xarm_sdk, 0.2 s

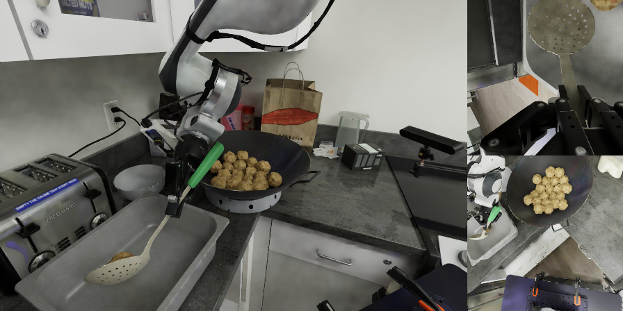R 432 310 171, -62 51 -60, 41 -44 -80, 18. Camera 47 362 492, 80 -39 -46, -44 -90 1
arm.set_servo_cartesian([432.2, 309.9, 171.1, -126.8, 3.4, 48.0])
arm.set_gripper_position(170)

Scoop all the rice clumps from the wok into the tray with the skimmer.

arm.set_servo_cartesian([435.8, 314.6, 203.6, -122.4, 11.1, 46.5])
arm.set_gripper_position(0)
